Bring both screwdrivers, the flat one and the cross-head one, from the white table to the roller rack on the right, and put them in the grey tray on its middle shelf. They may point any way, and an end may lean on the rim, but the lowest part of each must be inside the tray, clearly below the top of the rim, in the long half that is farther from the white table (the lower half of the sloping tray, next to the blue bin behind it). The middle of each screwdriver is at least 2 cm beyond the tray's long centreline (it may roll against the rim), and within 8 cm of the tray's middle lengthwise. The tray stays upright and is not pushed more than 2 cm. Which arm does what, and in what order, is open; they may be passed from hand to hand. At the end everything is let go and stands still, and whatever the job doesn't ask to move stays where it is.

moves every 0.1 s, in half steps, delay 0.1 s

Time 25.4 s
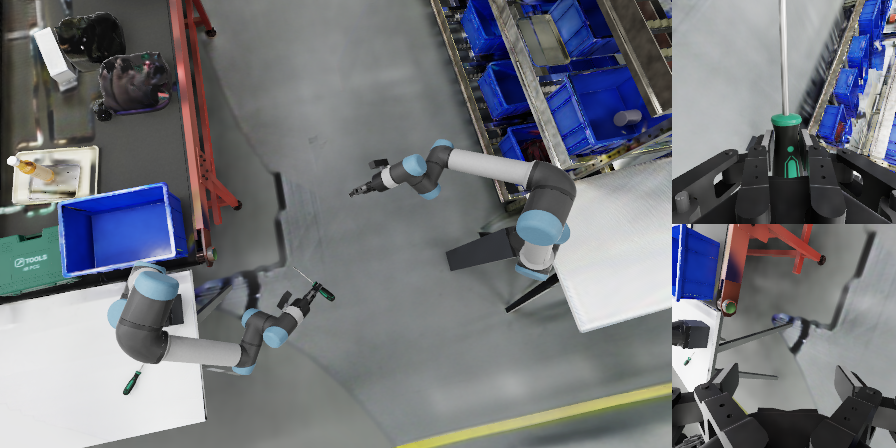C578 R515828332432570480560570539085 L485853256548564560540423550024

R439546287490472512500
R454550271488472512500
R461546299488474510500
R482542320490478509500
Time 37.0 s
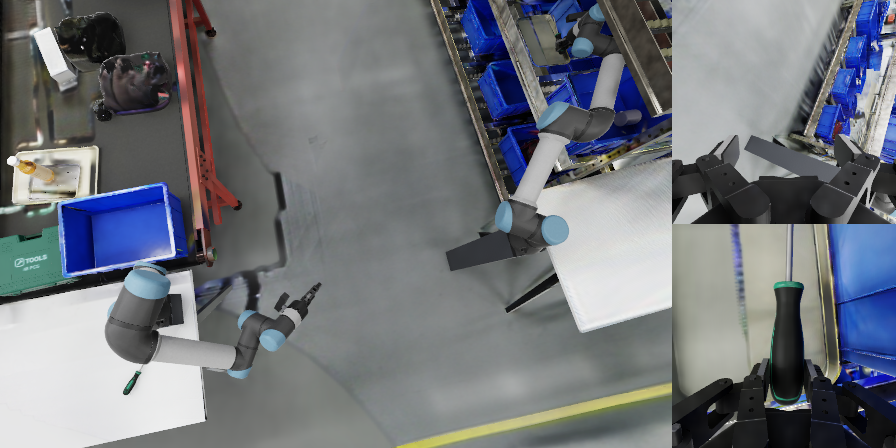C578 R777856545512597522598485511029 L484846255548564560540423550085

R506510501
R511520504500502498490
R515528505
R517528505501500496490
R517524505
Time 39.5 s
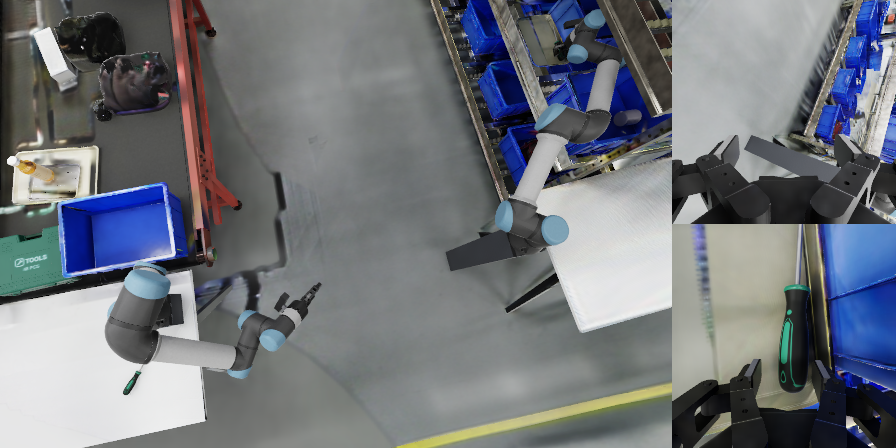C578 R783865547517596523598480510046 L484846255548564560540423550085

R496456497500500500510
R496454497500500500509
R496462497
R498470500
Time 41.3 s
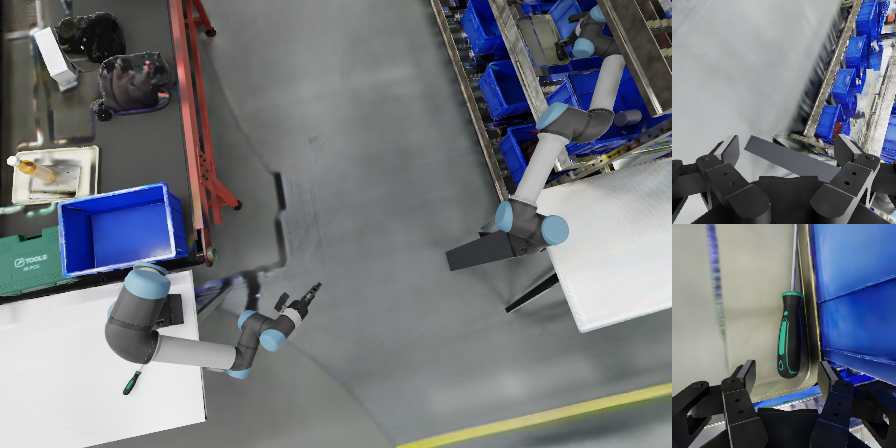C578 R780856546517596522597480511056 L484846255548564560540423550085

R371458504504488489500
R336448496504484487500
R310438482507482483500
R293434465507482483500
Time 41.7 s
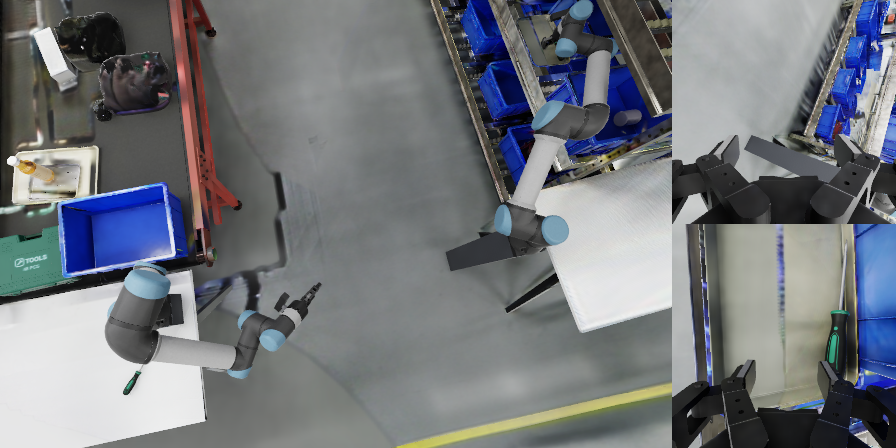C578 R753849546523594526594472519056 L484846255548564560540423550085

R286432445509482481500
R288436425509482483500
R301442407511482484500
R321446398513484486500
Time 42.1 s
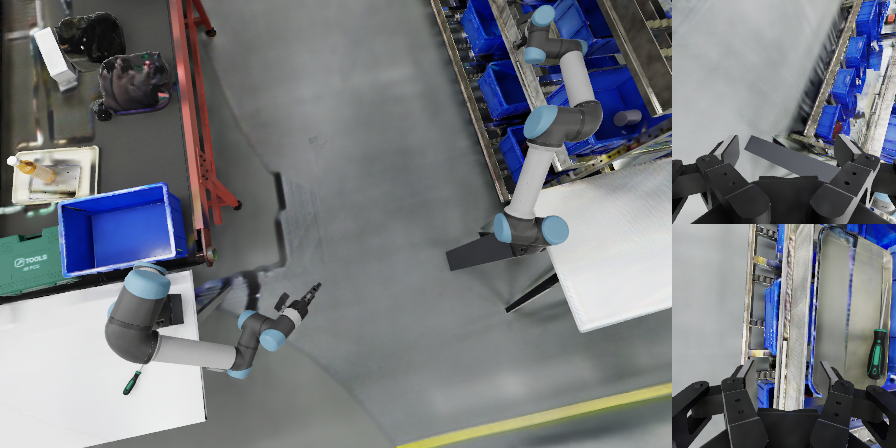C578 R714839533530589534588460528056 L484846255548564560540423550085

R345452396512486488500
R374460405510488490500
R410472422507490493500
R448482450505494495500
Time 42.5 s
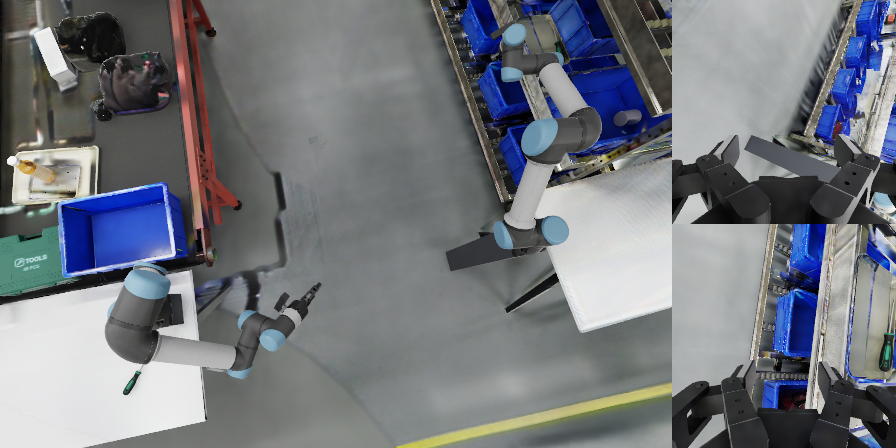C578 R690833516533585542582453532056 L484846255548564560540423550085

R477488478
R495494495
R500496500
R500496500
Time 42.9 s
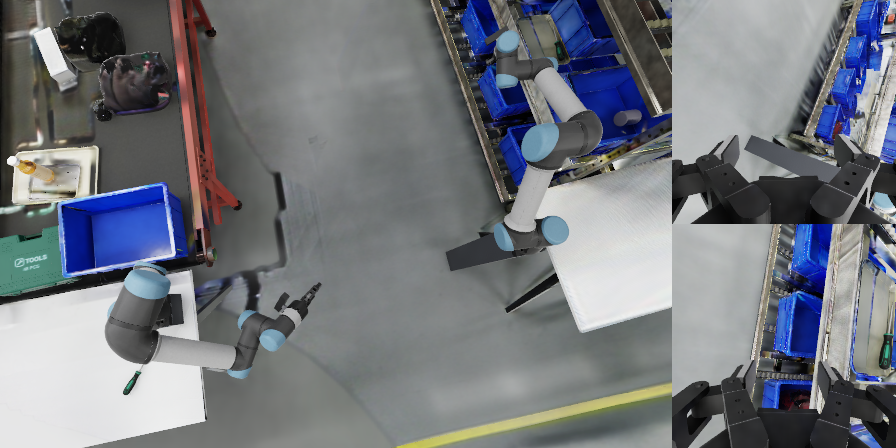C578 R687831513533584543581451532056 L484846255548564560540423550085

R500496500
R500496500
R500496500
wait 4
L500500490498502500500
L498506463496506501500
L495514422494510501500
L489520376492516501500
L477526336487522502500
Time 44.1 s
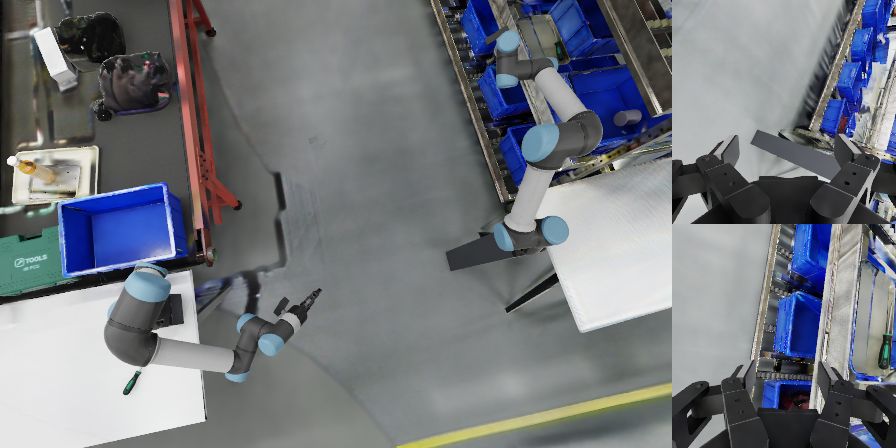C578 R687831513533584543581451532056 L483849243550566556543425550085

L463532299485528504500
L444538271483532505500
L419542251483536507500
L391546238480538509500
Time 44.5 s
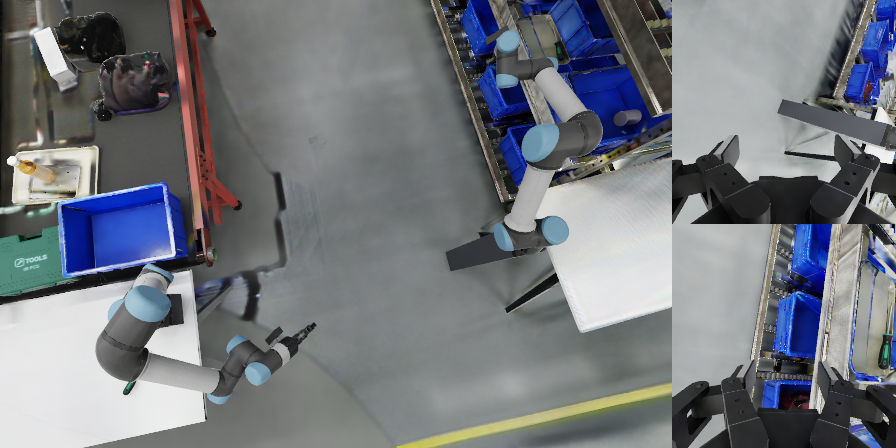C578 R687831513533584543581451532056 L474857204556573539556432547085

L359548230480540513500
L329550233479542515500
L381528331486528510500
L361530342488530512500
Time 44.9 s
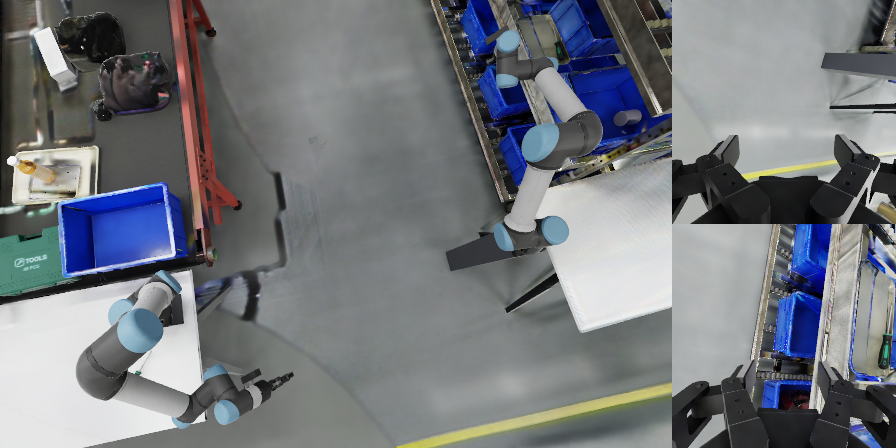C578 R687831513533584543581451532056 L450866163557580518570441540085

L322536332487534516500
L341530353489530514500
L327530371489528514500
L290534375491532519500
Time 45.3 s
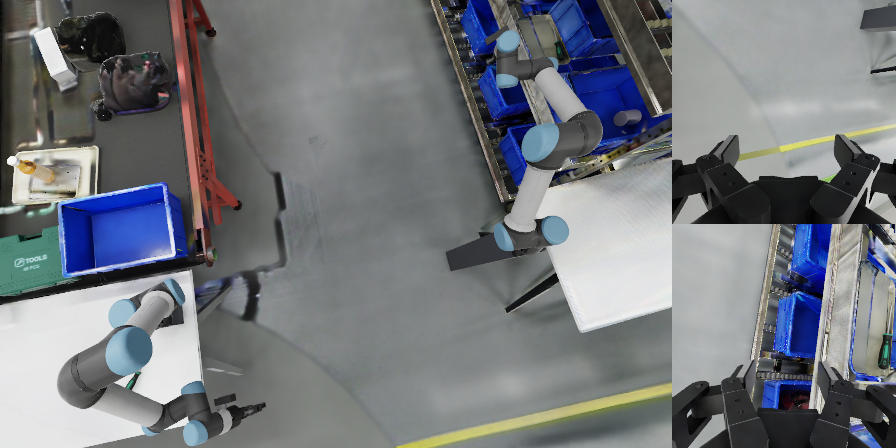C578 R687831513533584543581451532056 L423873137551586503581450530085

L314530391493528517500
L309526417495528517500
L277530429497532520500
L303526440497530518500
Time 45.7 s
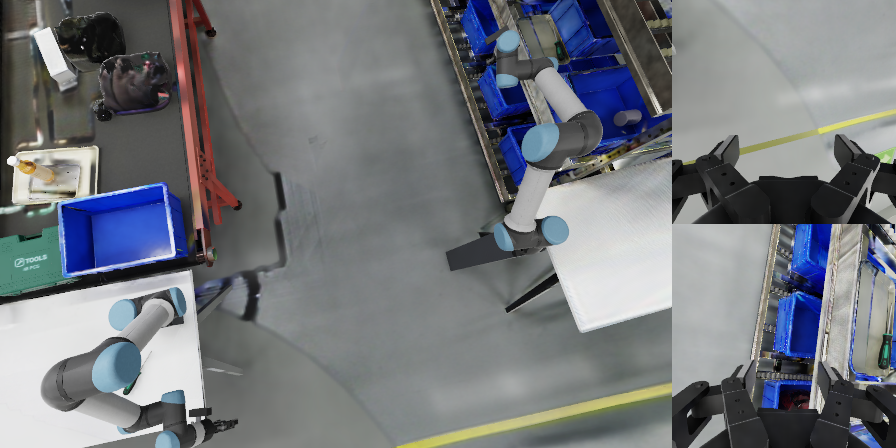C578 R687831513533584543581451532056 L381881117538592490592463512085

L307524465499528518500
L286526484501530518500
L212536499504540525500
L235530530508538524500
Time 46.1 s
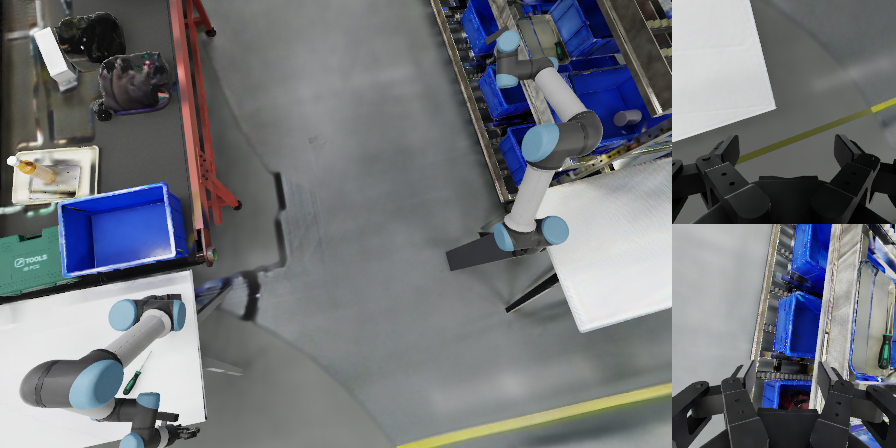C578 R687831513533584543581451532056 L340887113524596485596474493085

L259526554510536522500
L283522572511534520500
L311520585513530518500
L338516592514528515500
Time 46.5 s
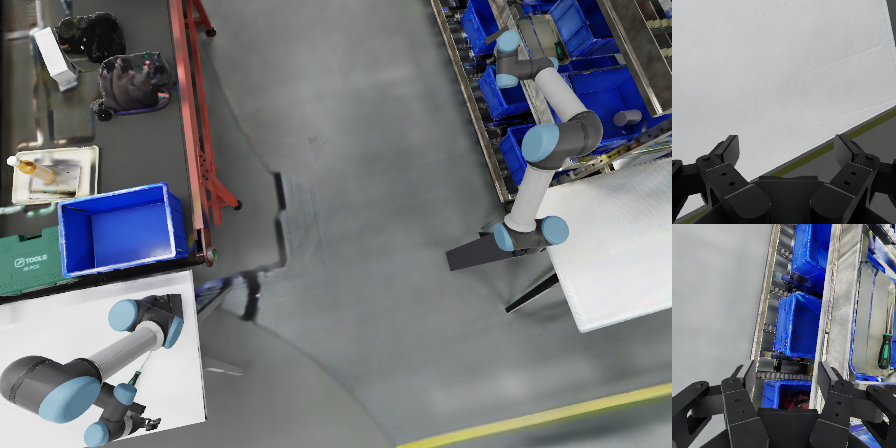C578 R687831513533584543581451532056 L300892126509599490595488470085

L366512593512526512500
L391508589511522508500
L414506579511518508500
L434504564509514506500
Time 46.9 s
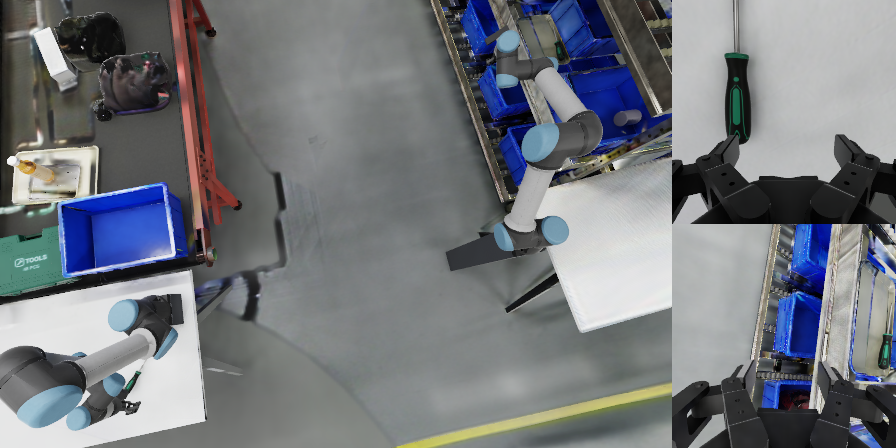C578 R687831513533584543581451532056 L281894140503600496591496458085

L453502549505512505500
L473498528504506503500
L486496512
L496496501
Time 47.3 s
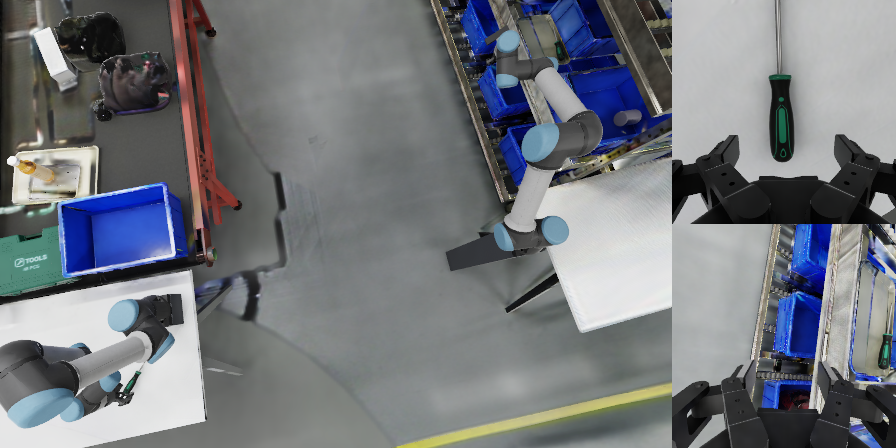C578 R687831513533584543581451532056 L273895148501600500588500452085

L496496499
L496496499
L496496499
hold
hold
